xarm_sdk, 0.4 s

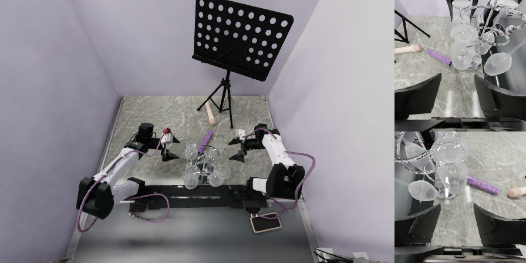R 189 -187 169, 6 91 -41, 100 -7 -1, 84. L 190 94 186, 3 -96 -28, -100 -3 0, 84. Camera -187 9 969, 53 -2 -85, -1 -100 2
right.set_servo_cartesian([188.6, -187.1, 168.7, -178.2, -65.9, 84.5])
right.set_gripper_position(850)
left.set_servo_cartesian([190.0, 94.2, 186.1, -179.0, -73.6, -89.5])
left.set_gripper_position(850)

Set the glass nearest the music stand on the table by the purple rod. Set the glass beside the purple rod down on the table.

right.set_servo_cartesian([186.5, -179.9, 183.8, -178.1, -69.3, 85.1])
left.set_servo_cartesian([181.3, 92.2, 188.2, -182.7, -74.5, -88.4])
